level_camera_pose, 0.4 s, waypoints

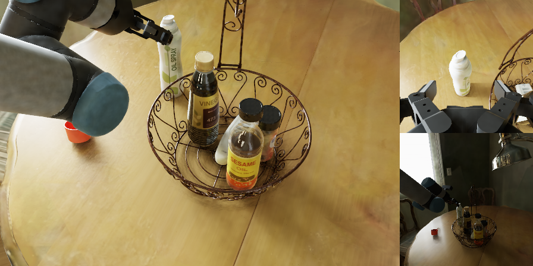R -95 458 643, 41 71 57, 81 0 -59, 85. Camera 675, 0 76 65, 100 0 0
R476614411541571557581500441085

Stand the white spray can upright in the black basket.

R475616414540571558582500443085
